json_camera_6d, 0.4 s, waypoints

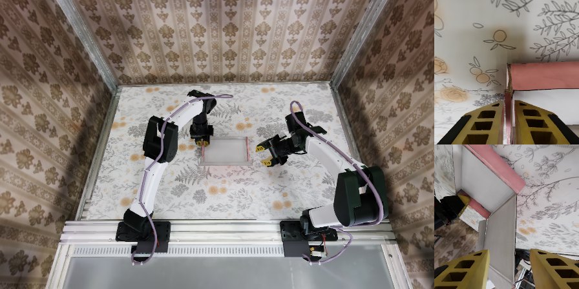R 168 43 917, -66 30 68, 45 89 4, 37. L -61 -2 1070, 6 70 71, 100 -1 -7, 5. Camera 946, -3 -50 -86
{"right": {"position": [0.168, 0.043, 0.917], "rotation": [0.598, -0.335, 0.728, 0.447, 0.893, 0.044], "gripper": 0.037}, "left": {"position": [-0.061, -0.002, 1.070], "rotation": [0.038, -0.710, 0.704, 0.998, -0.013, -0.068], "gripper": 0.005}}

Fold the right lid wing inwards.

{"right": {"position": [0.173, 0.049, 0.921], "rotation": [0.626, -0.301, 0.719, 0.452, 0.892, -0.020], "gripper": 0.038}, "left": {"position": [-0.061, -0.002, 1.070], "rotation": [0.038, -0.710, 0.704, 0.998, -0.014, -0.068], "gripper": 0.001}}
